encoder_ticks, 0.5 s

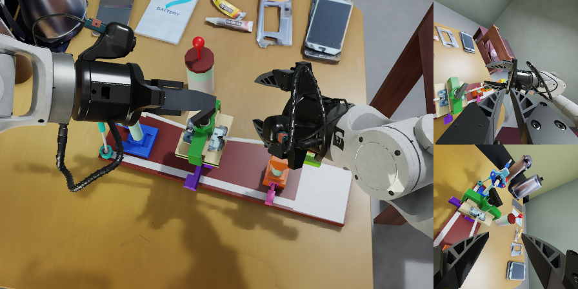R joints -50 -41 34 -121 -9 32 38, 440 7 218, 53 61 -59, 71 6 70, 61. L joints 0 -8 6 -121 -131 39 -8, 373 87 324, 25 -87 -43, -42 -50 76, 21. Camera 92 42 834, 40 4 -91, 11 -99 0
1483,1580,2434,669,1951,2408,2475,61,2046,1960,2120,674,558,2491,1962,21

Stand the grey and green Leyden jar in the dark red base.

1504,1417,2468,910,2071,2438,2508,62,2046,1960,2120,674,558,2491,1962,21
